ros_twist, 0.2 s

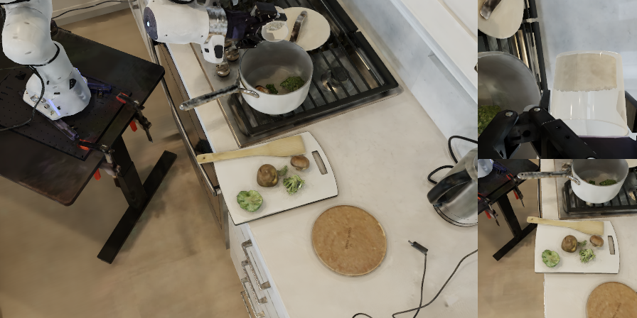R 628 226 256, 65 67 -35, 35 14 93, 65. Camera 899 -623 1083, -21 47 -86, 91 41 0

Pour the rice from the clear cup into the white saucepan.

twist: {linear: {x: 0.001, y: 0.019, z: -0.007}, angular: {x: 0.45, y: 0.48, z: -0.25}}
gripper: {position: 0.065}
